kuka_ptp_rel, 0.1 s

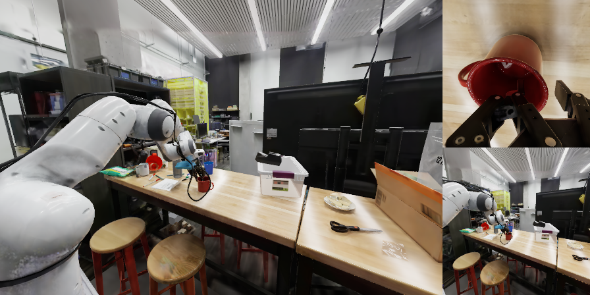R joints 13 48 10 -78 -30 136 37, 752 233 61, 27 -14 -95, 0 99 -14, 45. Camera -35 -440 481, 83 53 -19, 54 -84 -1

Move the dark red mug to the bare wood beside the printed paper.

PTP_REL {A1 -0.01, A2 -1.26, A3 0.26, A4 -0.56, A5 0.27, A6 -0.76, A7 -0.14}
GRIP(43.7)
